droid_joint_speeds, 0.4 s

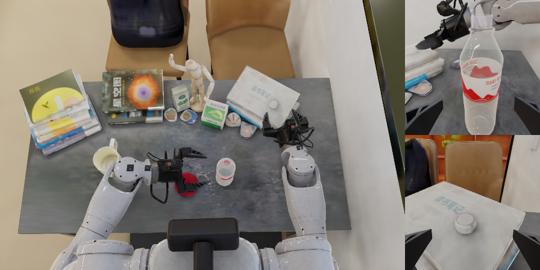R joints 79 69 -90 -98 18 19 3, 513 -269 112, 93 9 -36, 10 -99 0, 89. L joints 95 -57 -70 -103 -12 5 -59, 311 0 138, 12 -94 -33, -99 -13 0, 89. Camera 13 -9 1305, 34 1 -94, -1 -100 -2

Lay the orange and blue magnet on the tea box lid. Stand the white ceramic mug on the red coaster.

[-0.09, -0.04, 0.05, -0.08, 0.04, 0.07, 0.03, 0.00, 0.12, 0.13, -0.15, -0.13, -0.06, 0.07, 0.02, 0.01]
